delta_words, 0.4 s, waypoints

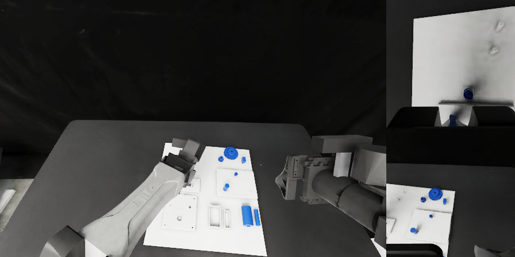R 275 399 159, -5 66 75, 100 0 6, 73. L -35 599 228, -11 89 44, 98 16 -8, 7. Camera 632, 3 77 63, 100 -4 0

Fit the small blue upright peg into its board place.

R right 0 tipaway 0 L left 4 down 4 near 2 tipaway 3 tipright 7 close 7
